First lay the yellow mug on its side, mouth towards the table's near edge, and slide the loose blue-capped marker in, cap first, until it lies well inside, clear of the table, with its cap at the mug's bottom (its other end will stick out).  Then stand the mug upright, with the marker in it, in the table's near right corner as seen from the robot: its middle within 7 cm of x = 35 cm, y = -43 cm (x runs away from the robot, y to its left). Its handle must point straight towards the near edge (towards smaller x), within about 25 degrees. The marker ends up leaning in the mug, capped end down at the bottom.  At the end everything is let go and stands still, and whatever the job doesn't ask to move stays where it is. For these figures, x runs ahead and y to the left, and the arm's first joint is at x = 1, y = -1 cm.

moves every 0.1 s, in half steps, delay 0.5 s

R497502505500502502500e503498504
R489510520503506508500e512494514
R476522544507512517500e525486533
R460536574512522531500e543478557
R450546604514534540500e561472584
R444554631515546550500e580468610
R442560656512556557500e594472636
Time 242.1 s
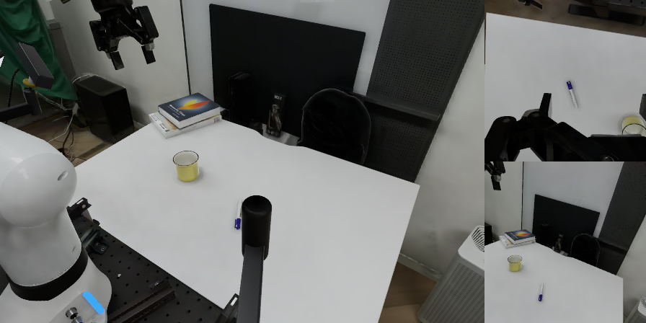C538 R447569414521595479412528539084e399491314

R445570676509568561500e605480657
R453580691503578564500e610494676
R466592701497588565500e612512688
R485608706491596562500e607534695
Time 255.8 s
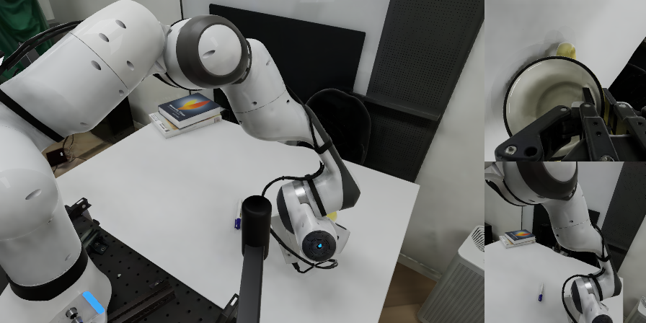C538 R555687425515556581465426558011e482549382

hold
hold
hold
hold
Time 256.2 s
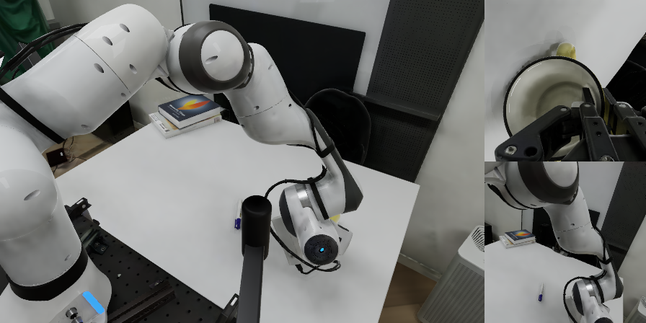C538 R557687425516555582464426557011e483551382

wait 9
R498498498500500500525
R498498498500500500525
R498498498500500500525
R496500499500500500515
R494504499
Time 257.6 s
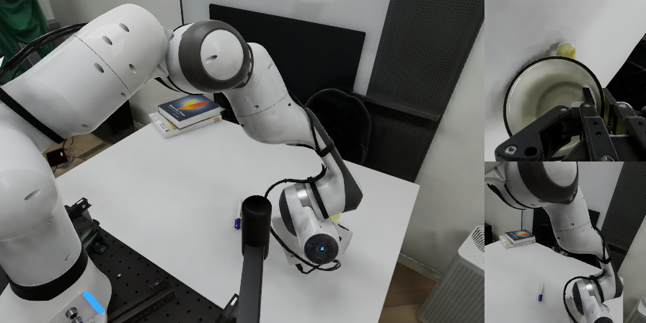C538 R556687426516555582463426557011e483551382

R493506497
R493506497
R494504499
R496502501
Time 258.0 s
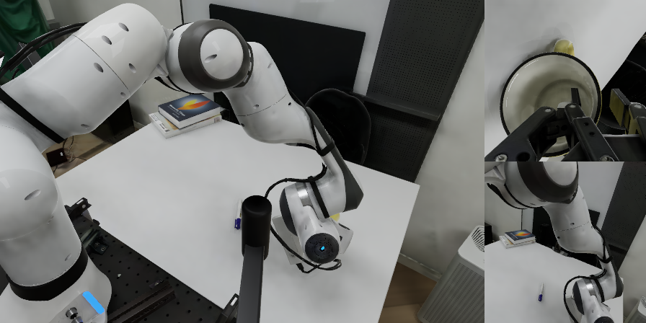C538 R557686426516555582463426556035e483550382

hold
hold
hold
R497484482
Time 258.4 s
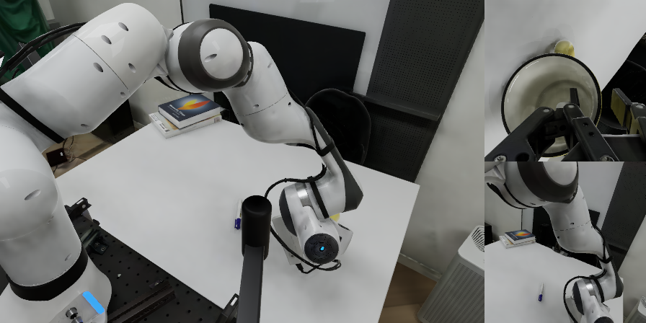C538 R556687425516555582464426557035e483550382

R495468464
R487456449492492497500
R479446438483482496500
R467448450473472496500
R459452466467464497500
R451464485463462495500
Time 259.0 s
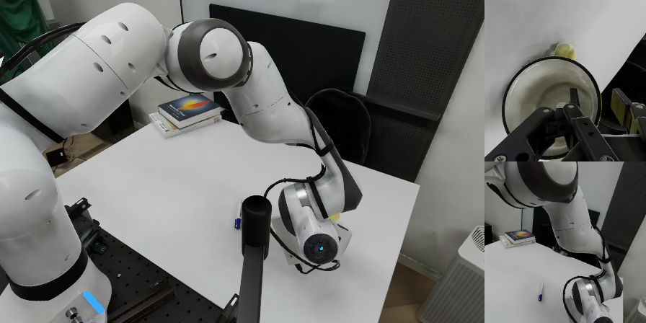C538 R556687424516556582464426557035e482549382

R447476496459462496500
R444486506457462496500
R443492510457462496500
R444494516457464496500
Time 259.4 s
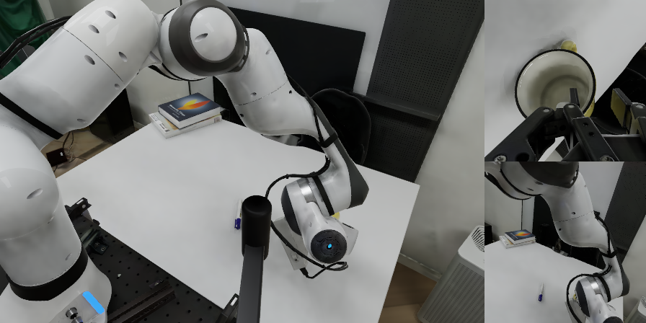C538 R554680416510562578456433560035e479542383

R444496520457464496500
R443498526457464494500
R444500530457466494500
R445502536456466492505
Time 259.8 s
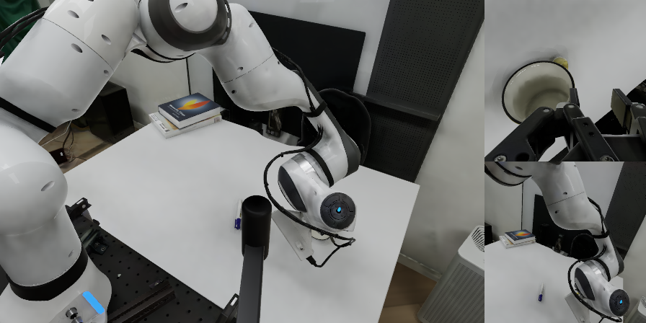C538 R546677418498576565441446560035e472536387

R443504539456466492505
R444508544456464492507
R446510546456464492500
R451516550456464490505
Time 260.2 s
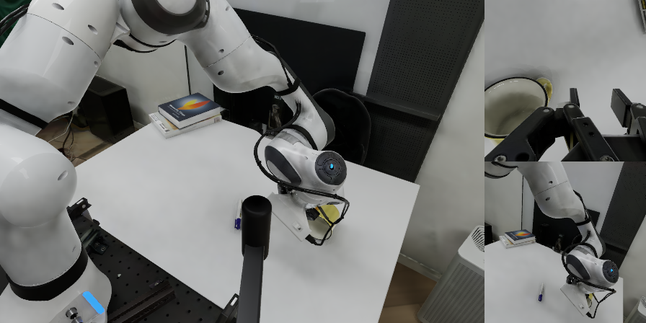C538 R536677423489587548428460557035e462534394

R459520552456466488500
R466528555456464486505
R472536557455464484500
R474544556455464484506
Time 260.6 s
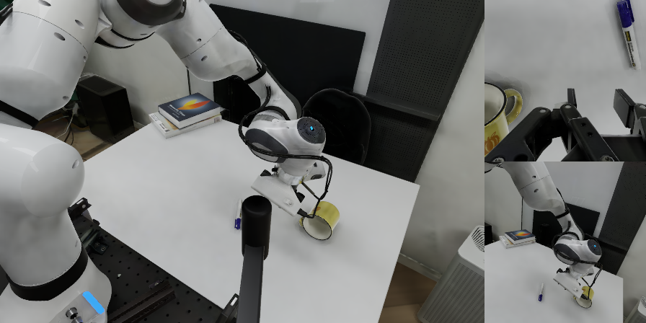C538 R524678431484595528417472548042e451534401

R477548552457464484500
R493540537466474487500
R501536532468476488500
R506532525470478490500
